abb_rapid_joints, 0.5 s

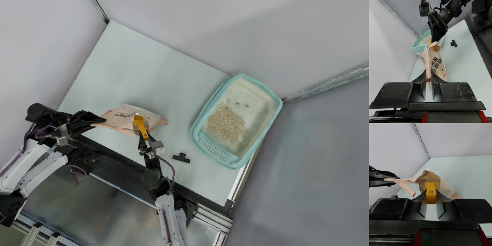R joints 50 72 28 44 9 24, 267 -7 225, 76 65 0, 60 -70 -40, 21. L joints 6 50 26 17 82 46, 231 167 251, 24 -97 -1, -76 -18 -63, 10. Camera 313 -176 907, 11 4 -99, 44 -90 1
T_ROB_R: MoveAbsJ [49.8,72.1,28.2,43.6,9.3,23.8], vmax, fine, tool0;
T_ROB_R: g_MoveTo 21.3;
T_ROB_L: MoveAbsJ [5.7,50.1,25.7,17.2,82.5,45.8], vmax, fine, tool0;
T_ROB_L: g_MoveTo 10.1;

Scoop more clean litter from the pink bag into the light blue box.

T_ROB_R: MoveAbsJ [49.7,71.0,25.0,47.3,7.7,22.2], vmax, fine, tool0;
T_ROB_R: g_MoveTo 0.0;
T_ROB_L: g_MoveTo 0.0;
